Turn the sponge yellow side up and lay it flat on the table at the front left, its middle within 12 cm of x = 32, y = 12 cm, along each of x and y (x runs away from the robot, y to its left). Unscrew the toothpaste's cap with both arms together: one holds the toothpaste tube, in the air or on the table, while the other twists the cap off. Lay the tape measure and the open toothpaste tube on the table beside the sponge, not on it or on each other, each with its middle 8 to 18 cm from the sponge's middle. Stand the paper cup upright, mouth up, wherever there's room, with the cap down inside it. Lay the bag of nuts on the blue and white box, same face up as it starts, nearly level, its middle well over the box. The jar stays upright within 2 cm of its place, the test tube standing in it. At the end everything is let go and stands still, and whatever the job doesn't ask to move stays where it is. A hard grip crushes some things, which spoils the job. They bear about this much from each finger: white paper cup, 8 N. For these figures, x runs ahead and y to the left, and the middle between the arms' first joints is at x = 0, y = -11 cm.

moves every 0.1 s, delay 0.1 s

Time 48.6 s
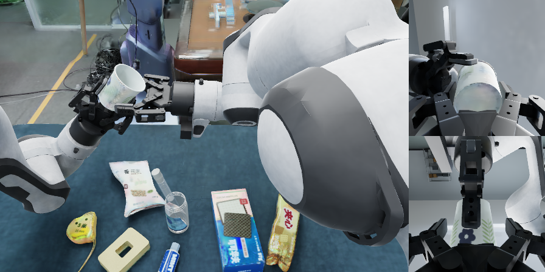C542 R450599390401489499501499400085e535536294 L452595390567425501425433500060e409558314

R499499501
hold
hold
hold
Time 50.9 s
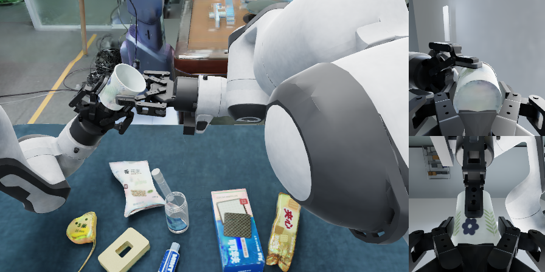C542 R453595391401488499501500400064e536536294 L453595390567425501425433500060e409558314

R512488499
R516485499
R521481500
R528501513499502493500 L493513498
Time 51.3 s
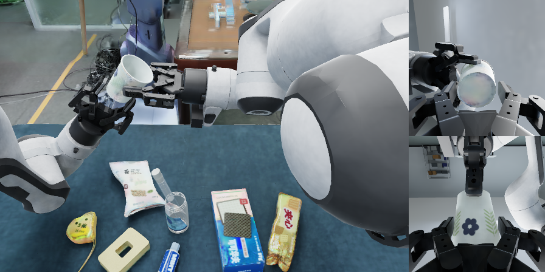C542 R459589391401488499501500400064e539534292 L452595390567425501425433499060e408558314

R530526526499503486500 L486525498
R523546533498503482500 L485530498491498505500
R516547532498502484500 L491525499482495511500
R514548532499503484500 L497517498476492515500
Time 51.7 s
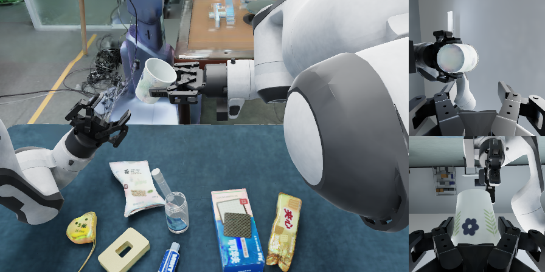C542 R470600401400507503497498400064e540536295 L448605390570429509428430504060e407560314

R515548531499504484500 L497515497474492515500
R516548532498504483500 L496522499474492514500
R515547532498503484500 L495524499475492515500
R514547532498503484500 L495525499474492515500
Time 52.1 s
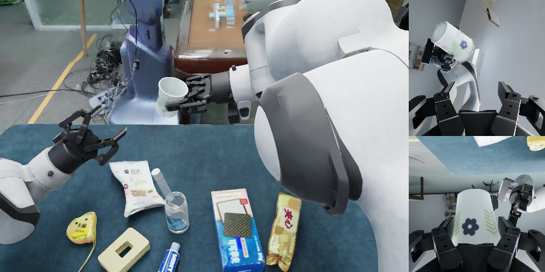C542 R476621414405530509490498400064e536544304 L446614389580454539443422526060e409544302

R516549532498503484500 L496526498474492515500
R514550528499503483500 L496527497475492514500
R512551526499503483500 L495528497475493514500
R508555519499502489500e497531520 L494528498475493514500
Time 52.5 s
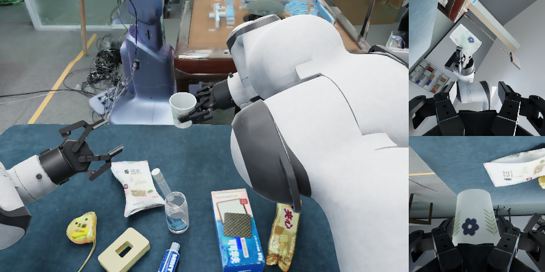C542 R483642426415551512485499401064e532555312 L443626388580490559455426550060e416532290

R505557515499501495500e503535522 L494527498474493515500
R505559509 L495527496474493515500
R503558506 L494527496475493515500
R497538503 L494528496475493515500
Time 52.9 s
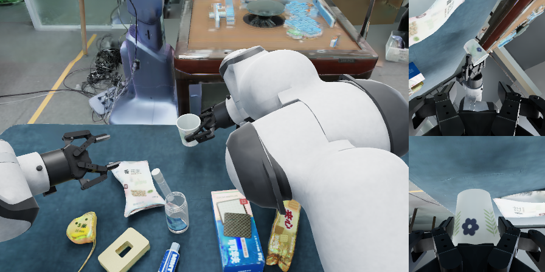C542 R485666431419558513484499401064e532568319 L441639387572530563462441571060e422526280

R497521503 L494529497474493515500
R500509503 L494527498474493515500
R501514502 L493527497475493515500
R500513501 L492529496475493515500
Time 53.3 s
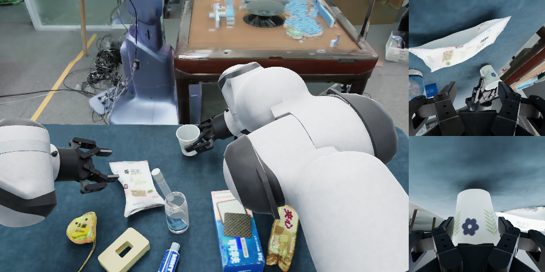C542 R485675431419558513484499401064e531575322 L438651385555565551464464586060e427525279

R499504502 L492529497474493514500
R499497502 L493525498476493513500
L494516499484496509500
L493518498483496510500
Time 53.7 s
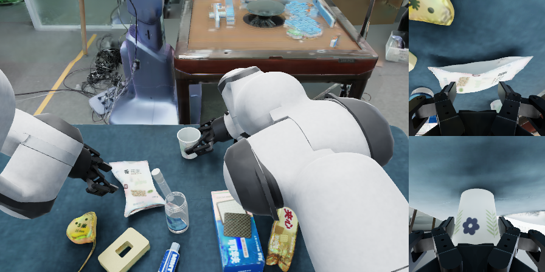C542 R485677432419558513484500401064e531577323 L436662383538588529460487591060e430528285

L494515498485495509500
L495515499486496509500
L499506501494498504500
L498501500
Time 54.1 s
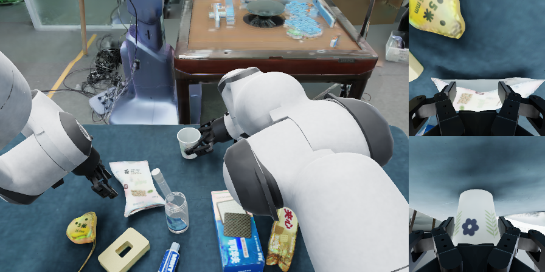C542 R485678431419558513484500401064e531577323 L434668382527595513456500590060e432531289

L498498501
hold
hold
R500500500500500500521 L500499500500500500468
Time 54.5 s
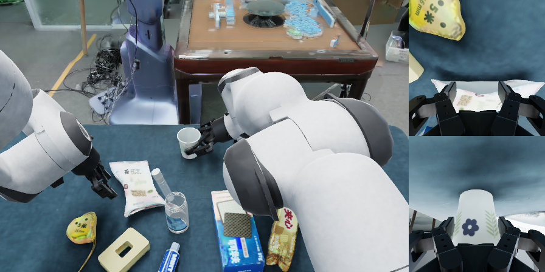C542 R485678431419558513484500401064e531577323 L434668382526596513456500590060e432531290

R500500500500500500521 L500499500500500500468
R500500500500500500517 L500500499500500500472
R500499500500500500507 L500500500500500500482
R507488498500499499500 L500500499500500500491
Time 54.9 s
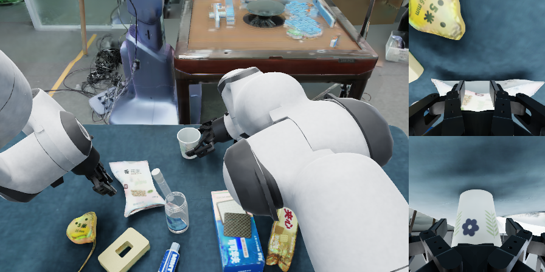C542 R485678432419558513484500401085e531576323 L434668382526596513456500590032e432531290

R513478497500498498500
R519459490500496497500
R521451485500495496500
R503461473501490489500
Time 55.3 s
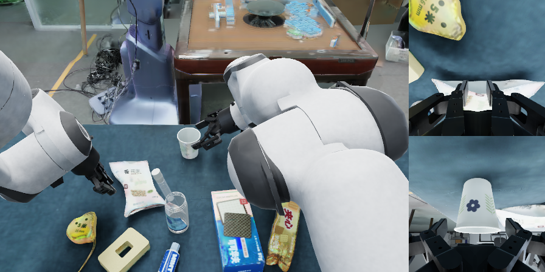C542 R490667430421560511488501401085e532570320 L434668382526596513456500590028e432531290

R485476465501485482500
R463493458501483479500
R459498459502484480500
R463502459502484481500
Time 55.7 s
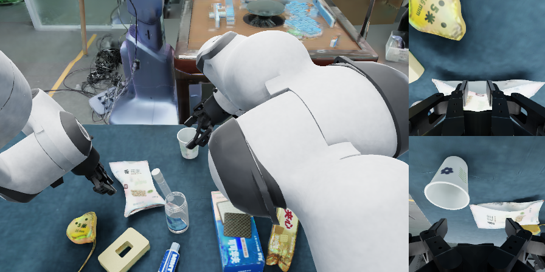C542 R482657416437577497511505401085e525557310 L434668382526596513456500590028e432531290

R464503461502484481500e478487477
R467512466502484481500e479496483
R472520471502484481500
R488526485501489486500
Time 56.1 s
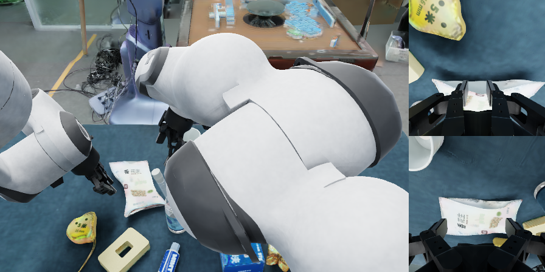C542 R467660400462592488536503407085e515554302 L434668382526596513456500590028e432531290

R498524497501493491500
R506512503501497497500
R504502502
R498497499
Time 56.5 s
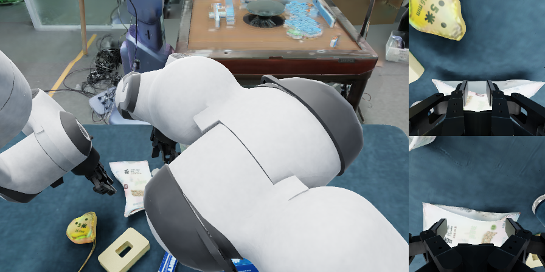C542 R466669398474596487545500411085e510558301 L434668382526596513456500590028e432531290

R499499498
R500501498
hold
hold
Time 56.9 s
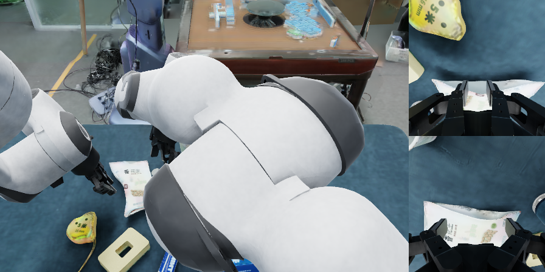C542 R466668398474596487545500411085e510558301 L434668382526596513456500590028e433531290

hold
R505512496499503500460 L503512500500502500500
R511524494500505500460 L507525499500504500500
R509532495500503500460 L506531501
R501529498501500500460 L503526504
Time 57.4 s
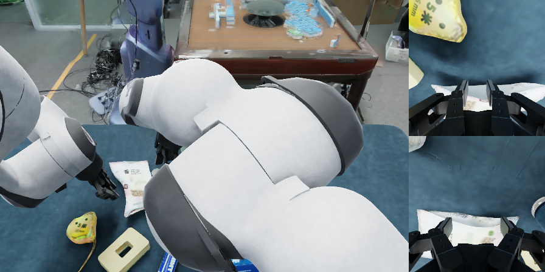C542 R469674397473596488541499409066e509559301 L435674381526596512459500591028e433533293

R492517499500499500467 L504512506
R490510499500500500477 L509507506
R487503497500500500486 L514504507
R485501496 L515503507
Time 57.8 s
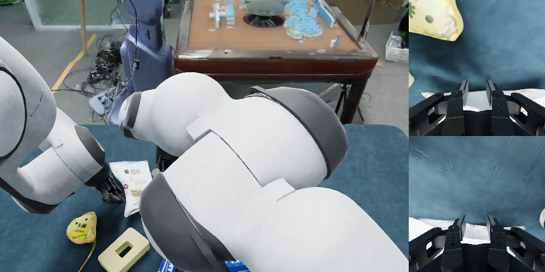C542 R466681395473596487541499409030e508562302 L438679383527596512459500591028e434536297

R490501497 L509501505
R494501498 L506501503
R495501498 L505501503
R495501498 L505501503
